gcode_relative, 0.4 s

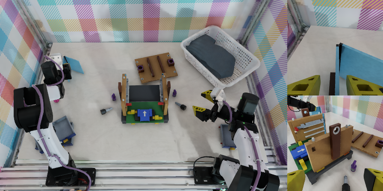R 259 -226 189, 58 79 -21, 80 -59 0, 68. L 519 407 104, 91 11 -39, 12 -99 0, 30. Camera -159 -6 967, 50 1 -87, -1 -100 -1

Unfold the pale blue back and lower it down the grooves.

T1 G91 G1 X0.0 Y0.0 Z0.0 A0.0 B0.0 C0.0 S69.5
T2 G91 G1 X2.3 Y0.2 Z-1.0 A0.2 B0.1 C-0.1 S29.8
